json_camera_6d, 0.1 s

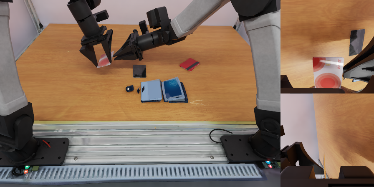R -87 -135 610, -94 21 27, 34 69 64, 10. L -133 -112 584, 32 69 65, 95 -20 -25, 51. Camera 425, 2 -70 -71
{"right": {"position": [-0.087, -0.135, 0.610], "rotation": [0.055, -0.690, 0.722, 0.341, 0.693, 0.636], "gripper": 0.010}, "left": {"position": [-0.133, -0.112, 0.584], "rotation": [0.042, -0.696, 0.716, 0.947, -0.200, -0.250], "gripper": 0.051}}

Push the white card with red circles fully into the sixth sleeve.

{"right": {"position": [-0.088, -0.137, 0.606], "rotation": [0.055, -0.690, 0.722, 0.339, 0.693, 0.637], "gripper": 0.012}, "left": {"position": [-0.134, -0.112, 0.586], "rotation": [0.041, -0.700, 0.713, 0.949, -0.196, -0.247], "gripper": 0.048}}
